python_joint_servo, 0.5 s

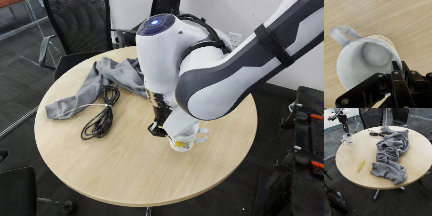R joints 46 36 -23 -109 11 135 45, 551 237 118, -7 -12 -99, 46 88 -14, 8. Camera 410 588 604, 31 -63 -71, -90 -44 0
arm.servo_j([0.805, 0.623, -0.397, -1.902, 0.195, 2.365, 0.785])
arm.gripper.move(0.008)

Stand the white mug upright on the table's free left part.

arm.servo_j([0.818, 0.710, -0.415, -1.788, 0.275, 2.291, 1.053])
arm.gripper.move(0.000)
